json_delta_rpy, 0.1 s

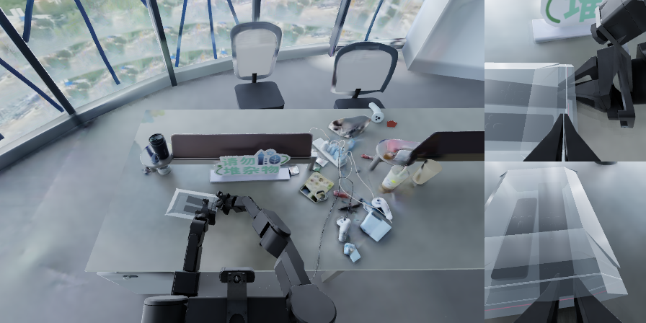R 579 135 26, 27 82 -50, 95 -32 -1, 14. L 517 152 79, 80 -20 -57, -21 -98 4, 1. Camera -52 -12 1211, 62 0 -79, -1 -100 0

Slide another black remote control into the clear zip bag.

{"right": {"position": {"x": 0.0, "y": -0.4, "z": 0.0}}, "left": {"grip": 0.00}}
